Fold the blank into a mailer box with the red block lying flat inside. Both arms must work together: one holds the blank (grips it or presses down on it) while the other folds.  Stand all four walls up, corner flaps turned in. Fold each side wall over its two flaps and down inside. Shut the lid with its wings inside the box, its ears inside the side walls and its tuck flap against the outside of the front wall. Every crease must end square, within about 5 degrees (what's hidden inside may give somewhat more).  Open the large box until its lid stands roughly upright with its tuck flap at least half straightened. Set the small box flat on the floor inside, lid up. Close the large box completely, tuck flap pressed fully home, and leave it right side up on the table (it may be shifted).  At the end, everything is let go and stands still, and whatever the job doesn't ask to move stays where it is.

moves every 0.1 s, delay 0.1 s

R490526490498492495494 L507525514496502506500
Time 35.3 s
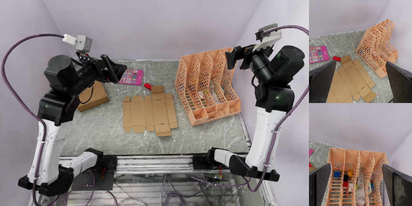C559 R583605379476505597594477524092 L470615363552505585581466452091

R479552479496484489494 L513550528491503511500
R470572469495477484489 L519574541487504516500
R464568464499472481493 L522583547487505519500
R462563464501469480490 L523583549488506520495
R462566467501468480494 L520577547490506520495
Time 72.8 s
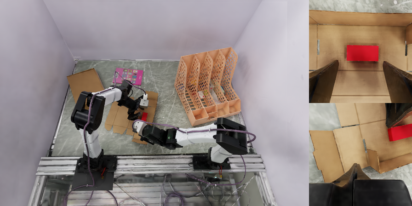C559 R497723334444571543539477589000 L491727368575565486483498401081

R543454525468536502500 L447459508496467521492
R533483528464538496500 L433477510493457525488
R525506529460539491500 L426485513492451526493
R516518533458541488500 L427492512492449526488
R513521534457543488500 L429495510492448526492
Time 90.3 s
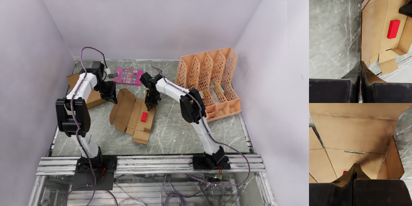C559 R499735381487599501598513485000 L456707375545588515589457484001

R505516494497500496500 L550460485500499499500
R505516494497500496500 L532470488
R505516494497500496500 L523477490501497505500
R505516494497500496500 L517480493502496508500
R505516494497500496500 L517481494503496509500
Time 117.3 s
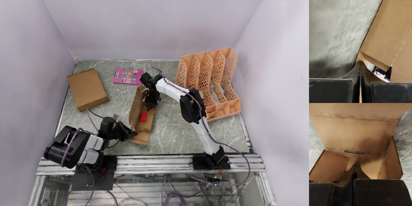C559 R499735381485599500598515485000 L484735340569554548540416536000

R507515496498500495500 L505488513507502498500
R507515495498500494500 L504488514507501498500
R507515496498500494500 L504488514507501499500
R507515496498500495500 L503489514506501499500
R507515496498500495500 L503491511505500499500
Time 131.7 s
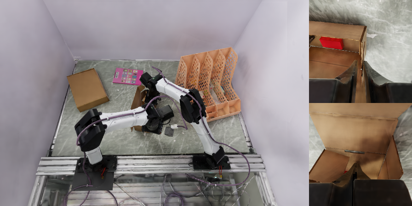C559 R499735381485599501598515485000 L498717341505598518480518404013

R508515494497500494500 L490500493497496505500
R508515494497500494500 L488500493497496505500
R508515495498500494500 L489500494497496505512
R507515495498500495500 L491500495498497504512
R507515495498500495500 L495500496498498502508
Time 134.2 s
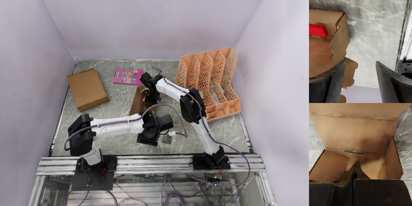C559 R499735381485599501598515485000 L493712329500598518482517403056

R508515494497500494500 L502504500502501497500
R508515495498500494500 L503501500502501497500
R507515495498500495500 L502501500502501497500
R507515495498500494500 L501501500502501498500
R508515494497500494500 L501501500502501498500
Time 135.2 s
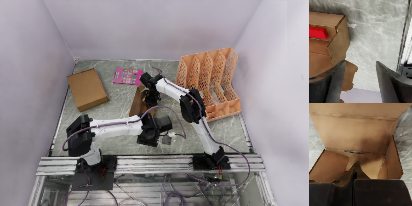C559 R499735381485599501598515485000 L493713329503598520482520404056

R508515494497500494500
R508515494497500494500
R508515494497500494500 L501507510
R508515495498500494500 L503514520
R507515495498500495500 L505518530
R507515495498500495500 L506520535
R508515494497500494500 L506517526
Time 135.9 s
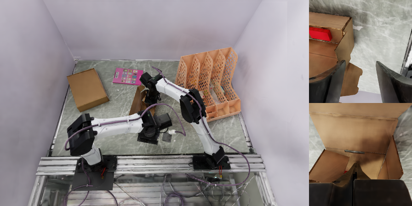C559 R499735381485599501598515485000 L494715334503598520484521404056

R508515494497500494500 L507515518499503500500
R508515494497500494500 L507514513499503499500
R508515494498500494500 L506517512
R507515495498500494500 L503521512
R508515495498500494500 L501519508498501502500
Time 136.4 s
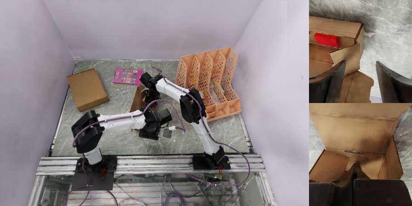C559 R499735381485599501598515485000 L495720340504598521483522404056

R508515494497500494500 L501517506493501502500
R508515494497500494500 L501516504490501503500
R508515494497500494500 L501516503487501503500
R508515495498500494500 L503514502486502503500
R507515495498500495500 L504511500485502502500
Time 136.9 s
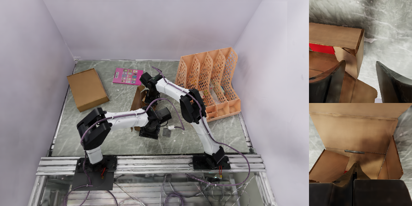C559 R499735381485599501598515485000 L494725342501599517483517403056

R507515495498500495500 L503510499485502502500
R508515494497500494500 L501509498486502502500
R508515494497500494500 L499507496489502502500
R508515494497500494500 L499504496491502502500
R508515495498500494500 L500501497493501501500
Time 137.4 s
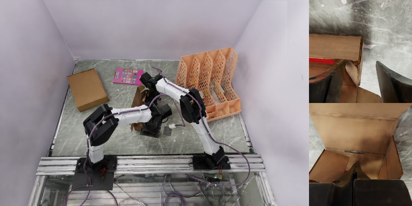C559 R499735381485599501598515485000 L495729343500600505483505402056

R507515495498500495500 L500501498494501501500
R507515495498500495500 L500501499495501501500
R508515494497500494500 L499502499495500501500
R508515494497500494500 L499502500496500501500
R508515494497500494500
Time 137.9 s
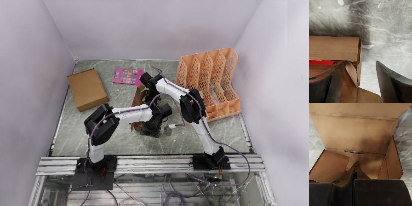C559 R499735381485599501598515485000 L496729342500600501482501402056

R508515494498500494500
R507515495498500494500
R508515495498500494500
R508515494497500494500
R508515494497500494500
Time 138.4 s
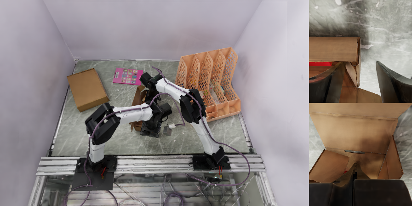C559 R499735381485599501598515485000 L495729342499600499482499402056

R508515494497500494500
R507515495498500495500 L501500501501500500481
R507515495498500495500 L501500501501500500481
R508515495498500494500 L501500501501500500468
R508515494497500494500 L501500501501500500481
R508515494497500494500 L501500502501500500468
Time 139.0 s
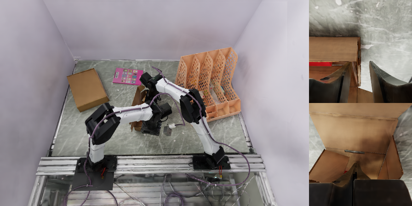C559 R499735381485599501598515485000 L495729342499600499482499402033

R508515494497500494500 L501500502500500500480
R508515495498500494500 L500500501500500500489
R508515495498500494500 L500500500500500500494
R507515495498500494500 L500500500500501500494
R508515495498500494500 L500500500500501500494
R508515494498500494500
R508515494498500494500
R508515494497500494500
R508515494497500494500
R508515494497500494500
R508515495498500494500
R508515495498500494500
R508515495498500494500
R507502495501500496500
R505488495504500498500
R501479497508501501500
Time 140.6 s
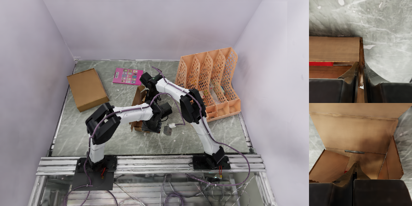C559 R499735381485599501598515485000 L495729343499600500482500402007

R495469500512502504500
R489465505514503507500
R481461512517503510500
R481463520515503510500
R486467521512503509500
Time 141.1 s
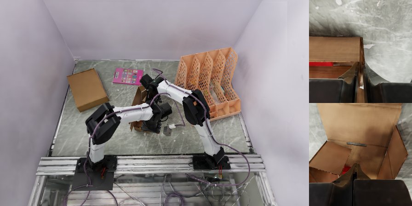C559 R499733379484598508597517486000 L495729343498600499480499402007

R491472519508502506500
R494474519507502505500
R495474521506502505500
R496475521506502505500
R497478519505502504500
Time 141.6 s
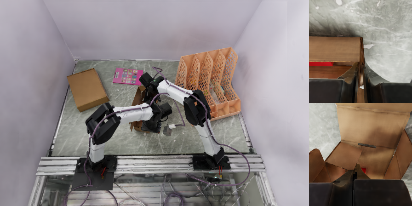C559 R496729383479597514596523486000 L495729343498600499480499402007

R498482514504501503500
R497484511503500502500
R497485509503500502500
R498486508503500502500
R499487507503500502500
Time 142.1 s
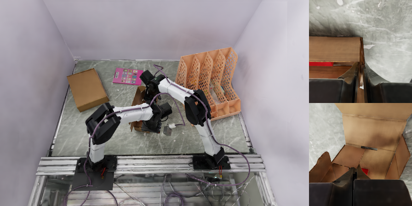C559 R495727385478596516596525485000 L495729343499600500481499402007

R499488506
R499489506
R500491504
R500494502
R500495500
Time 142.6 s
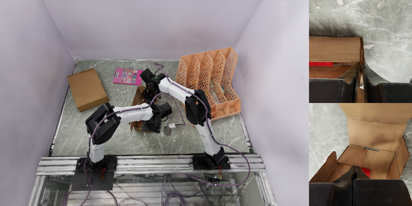C559 R495725387476595518595526486000 L495729343499600500481499402007

R500496500
R500496500
R500496500
R500496500
R500496500
R500496500
R500496500
R500498499
hold
R500502499
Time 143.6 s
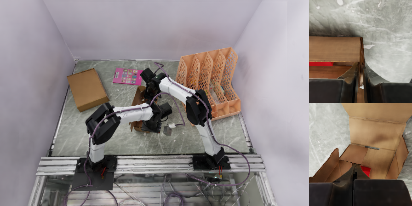C559 R495724387476595519595527486000 L495729343499600500481499402007

R500503499
R500503499
R501503499
R501503499
R503497498503501506500
R505491496507502513500
R506485498511503520500
R499475509515504527500
R491473523518505531500
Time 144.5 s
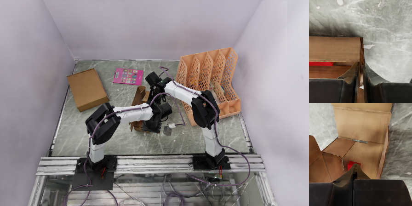C559 R501724382471593522594532486000 L495729343499600500481499402007

R489478529518506531500
R487483535516506530500
R486483539515505529500
R484482532512503523500
R479482527510501519500
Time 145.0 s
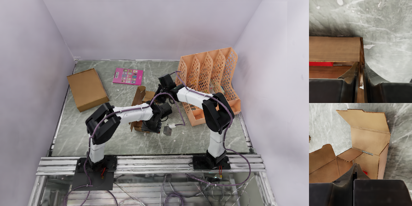C559 R504720391450577540579559486000 L495729343499600500481499402007

R475485520507500514500
R477491513504499511500
R476496510502499508500
R475500508501498506500
R473501508500498505500
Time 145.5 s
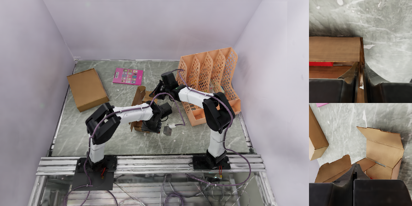C559 R501716397443568547572568488000 L495729343499600500481499402007

R476501506500498505500
R478501506500499504500
R480502505500499504500
R478503506500499504500
R478503506500499503500
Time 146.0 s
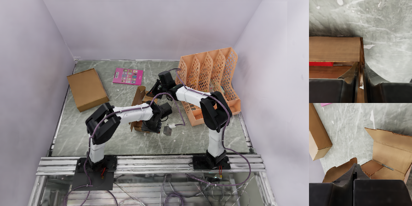C559 R497715398442566547571570489000 L495729343499600500481499402007

R479504506500499503500
R483503505500499503500
R487504504
R489505504
R489505504
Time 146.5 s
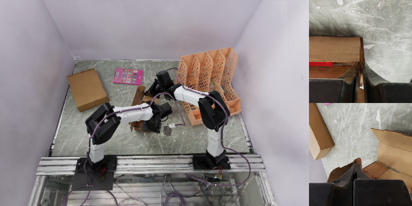C559 R494714398441566546570570490000 L495729343499600500481499402007

R489505504
R490504503
R492501502
R494497502
R496495502
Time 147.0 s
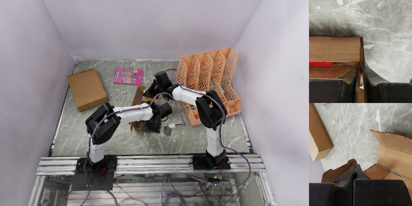C559 R492717399440566546570571489000 L495729343499600500481499402007

R498497502
hold
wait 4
R521494493498500495500
R541487486497500490500
R558480475501493483500
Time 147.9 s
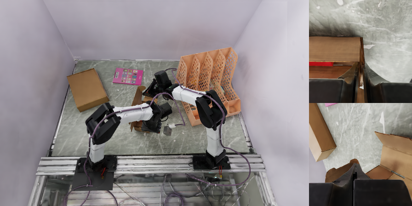C559 R492716399440566546570571489000 L495729343499600500481499402007

R569471466506485477500
R572471457510478473500
R570480451510474469500
R567496446510473469500 L493499502500507500494
R563507445511473469500 L487499505500514500494
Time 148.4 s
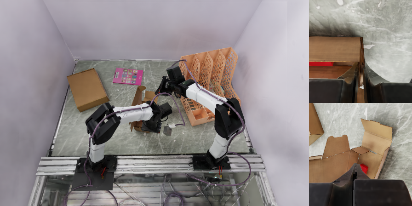C559 R511701391447571546583555511000 L495729343499600500481499402007

R556519446515474477500 L481499507500520500494
R547525449519474484500 L478498509500523499494
R536528457522475491500 L478498512500525499494
R524525469525476497500 L480497513500526499494
R509520488521481503500 L482497515500527498494
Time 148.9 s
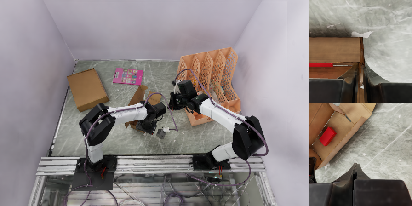C559 R528708370449574544584532544000 L488729344497600499460498408007

R499519501516486506500 L483498515500528498494
R492518511511490508500 L484498515501528498494
R489522512508492509500 L485499515501528498494
R490527509505493509500 L489502512501523498494
R491527508504493509500 L493505510501517499494
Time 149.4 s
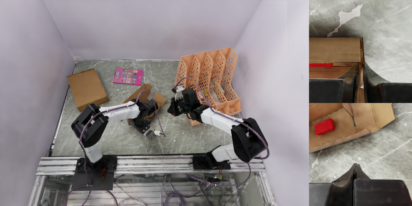C559 R527717370438564545575530559000 L481729349498600498435497424007

R494517505504495507500 L498505506501511499494
R497507502504496505500 L500504504500507499494
R500500499504497503500 L501503503500504498494
R502501497502498502500 L501504502
R504505494 L501504502
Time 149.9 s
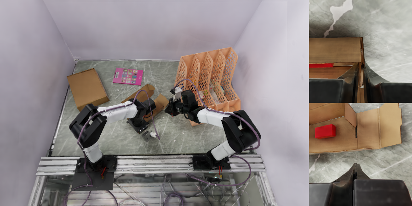C559 R524721373432558545570534563000 L480730350497600499428497431007

R506507493 L500504502
R506507494 L501503501
R504503496 L501503501
R501499499 L501503501
R500498499 L501503501
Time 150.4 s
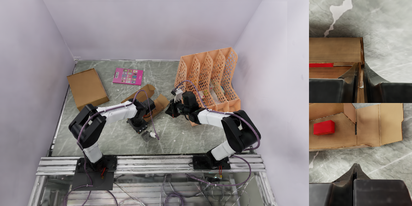C559 R525723372431558544569534563000 L480729351498600499427498432007

R500498500 L501503500
R500498500 L501503500
R500497500 L501503500
R500498500 L501503500
L501503500
L501503500
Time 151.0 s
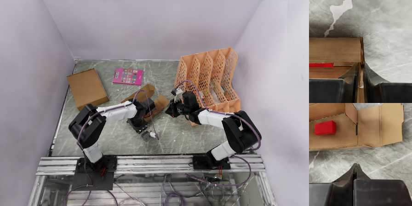C559 R525722372431557544569534564000 L480729351498600500426498432007

L501503500
L501503500
R495507506 L501503500
R489512512 L501503500
R486514516499496497500 L501503500
R483511519500492495500 L501503500
R481499521502486493500 L501503500
R481496517502482491500 L501503500
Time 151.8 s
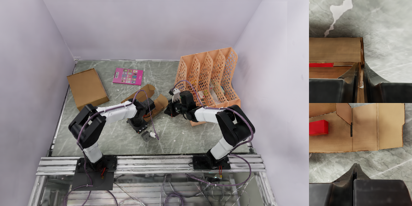C559 R523727375432560541568533565000 L480729351498600500426498432007

R484501510499479488500 L501503500
R487507504496478486500 L501503500
R488511499495483488500 L501503500
R489511496495488492500 L501503500
R490511494495493495500 L501503500
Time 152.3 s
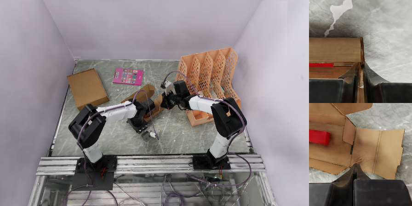C559 R517724383431566530557523579000 L480730351498600500426498432007

R490508496495495497500 L501503500
R488504498497497498500 L501503500
R486501497498498499500 L501503500
R486501495498498499500 L501503500
R488502497 L501503500
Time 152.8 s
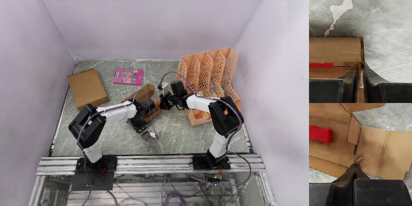C559 R515726381432568526554523581000 L480730351498600500426498432007

R492502501 L501503500
R494502503 L501503500
R495502503 L501503500
R495502503 L501503500
R495501503 L501503500
R495501503 L501503500
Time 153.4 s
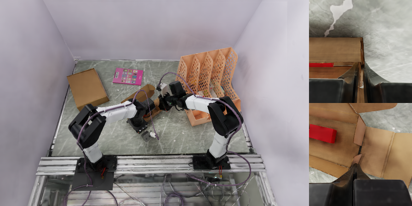C559 R513726380431568524552523582000 L480730351498600500426498432007

R496501502 L501503500
R498502500 L501503500
R501503499 L501503500
R501502499 L501503500
L501503500
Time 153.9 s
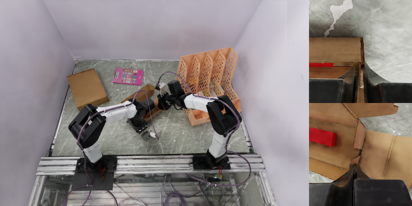C559 R512727380432569524553524581000 L480730351498600500426498432007

L501503500
L501503500
L501503500
R510494499501507501500 L501503500
R521489497501514502500 L501503500
R534483495505518501525 L501503500
R543477495509519500525 L501503500
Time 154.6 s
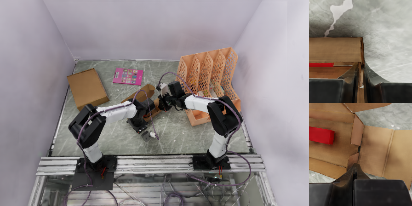C559 R515727379434571526558525577002 L480730351498600500426498432007

R533478502510514501521 L501503500
R532483509508512502519 L501503500
R533490512505510504518 L501503500
R529501517500508506516 L501503500
R520503522497505509505 L501503500
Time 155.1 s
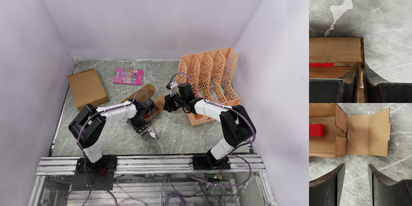C559 R527721380440568542570521568042 L480730351498600500426498432007

R499505521498501508500 L501503500
R486507519499498507500 L501503500
R480502516501497505500 L501503500
R483495512503498505500 L501503500
R485494511504498504500 L501503500
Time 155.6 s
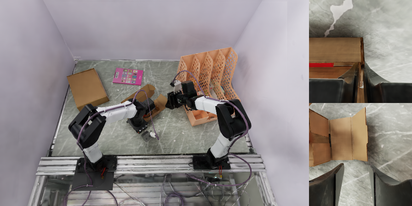C559 R529726387439568541573527563045 L480730351498600500426499432007

R487495510504498504500 L501503500
R487498510503499503500 L501503500
R487498511503499503500 L501503500
R486496511504499503500 L501503499
R486495512505498504500 L501503498
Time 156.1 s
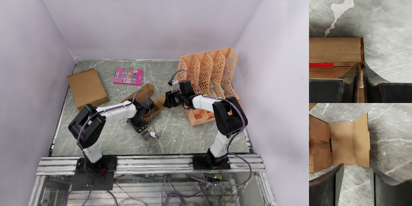C559 R526727389439568540572528563046 L479730351499600500427499431007

R486494512505498504500 L501503498
R488493511505498504500 L501503498
R489491509505498504500 L502503497
R489490507506498504500 L502503497
R490489507506498504500 L502503497
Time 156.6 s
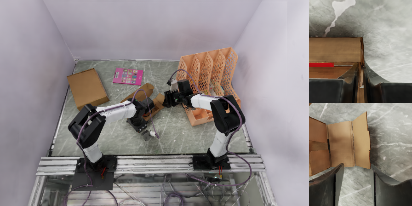C559 R525729390439569540573528563046 L479730352499600500428500430007

R490489507506498504500 L502503497
R490490507506498504500 L502503497
R491490507505498504500 L502503497499503501494
R493491506505498503500 L502503497498503501494
R495493505504499503500 L502503497498503501494
R496494505503499502500 L502503497498503501494
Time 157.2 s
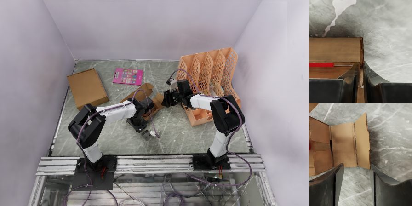C559 R523727391437566541571528564046 L479730352499600501429500430007

R499497502 L502503496
R504503497 L501503496
R506507495496501498500 L501503496
R507508494496501497500 L501503496
R507508494496501497500 L501503496
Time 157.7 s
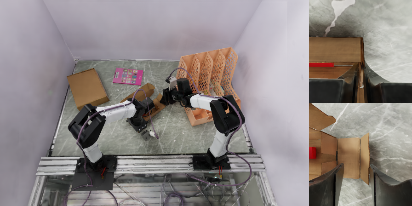C559 R521724393434561544569527567046 L479730352499600501427500432007

R506507495496501498500 L501503496
R506506496497501498500 L501503496
R504504498 L501503496
R503503498 L501503496
R502502500 L501503496
